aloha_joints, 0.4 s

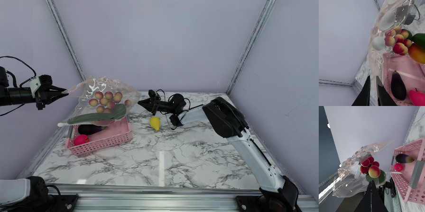R joints 40 148 98 74 -51 105, 385 92 190, -6 96 26, 7 26 -96, 0. L joints 26 72 63 -39 64 82, 326 393 287, 66 -67 -33, -71 -42 -56, 15. Camera -90 2 574, 76 -1 -65, 0 -100 2
[0.461, 1.261, 1.106, -0.689, 1.116, 1.424, 0.16, 0.698, 2.581, 1.709, 1.297, -0.891, 1.832, 0.00]

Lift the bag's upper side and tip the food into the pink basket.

[0.456, 1.262, 1.109, -0.714, 1.126, 1.404, 0.00, 0.724, 2.693, 1.853, 1.306, -0.845, 1.912, 0.00]
